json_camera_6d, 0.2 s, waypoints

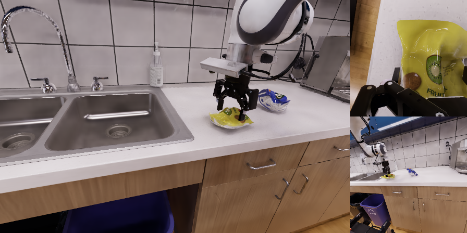R 179 -4 560, -5 91 42, -54 -38 75, 87. Camera 469, 5 -89 -45
{"arm": {"position": [0.179, -0.004, 0.560], "rotation": [-0.841, 0.192, -0.506, -0.539, -0.378, 0.753], "gripper": 0.087}}

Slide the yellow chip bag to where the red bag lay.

{"arm": {"position": [0.177, 0.005, 0.566], "rotation": [-0.854, 0.190, -0.483, -0.517, -0.406, 0.754], "gripper": 0.087}}
